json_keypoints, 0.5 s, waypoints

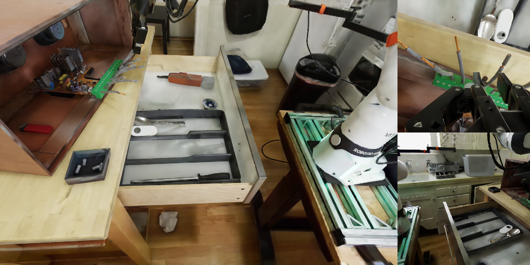R 690 -238 120, 27 12 -96, -36 93 1, 27. Camera 494 381 414, -3 -67 -74, -100 -2 6
{"arm": {"points": [657.7, -252.0, 234.2, 698.5, -259.8, 119.2, 681.7, -216.3, 119.8]}}

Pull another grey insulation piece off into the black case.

{"arm": {"points": [658.7, -254.0, 218.5, 701.5, -262.9, 104.3, 685.0, -219.2, 104.3]}}
